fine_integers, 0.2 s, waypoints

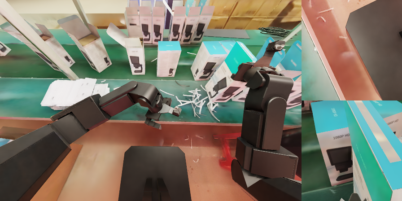R 561 -361 310, 90 -21 -37, -23 -97 -1, 0. L 374 -29 164, -21 -42 -88, -90 44 0, 99. Base. Camera 218 25 600, 50 2 -86, 1 -100 -1
56097,-36082,31023,24933,-2977,16844,0,37371,-2937,16362,14256,-22951,3570,9929,0,0,0

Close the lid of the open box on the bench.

56878,-40446,31545,25186,-2945,16551,0,37369,-2938,16364,14243,-22943,3581,9929,0,0,7
